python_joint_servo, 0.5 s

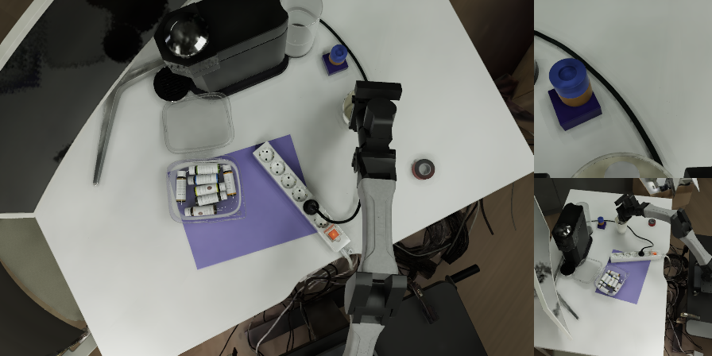R joints -29 145 126 -21 0 0, 564 -313 110, 68 -37 -64, -48 -88 0, 19. Camera 442 -9 1303, 5 -3 -100, -42 -91 0
arm.servo_j([-0.509, 2.523, 2.202, -0.375, -0.008, -0.002])
arm.gripper.move(0.019)

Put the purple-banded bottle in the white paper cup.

arm.servo_j([-0.509, 2.540, 2.208, -0.384, -0.008, -0.002])
arm.gripper.move(0.000)
